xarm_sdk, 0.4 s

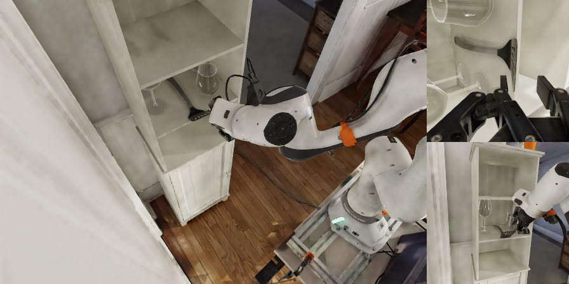R 480 277 724, 74 -7 -67, -67 10 -74, 39. Camera 79 605 1396, 41 -34 -85, -63 -77 0
arm.set_servo_cartesian([480.0, 277.3, 724.5, -132.3, 1.4, -97.0])
arm.set_gripper_position(379)

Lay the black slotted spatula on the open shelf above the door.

arm.set_servo_cartesian([488.3, 277.4, 716.4, -133.0, -0.2, -97.8])
arm.set_gripper_position(381)
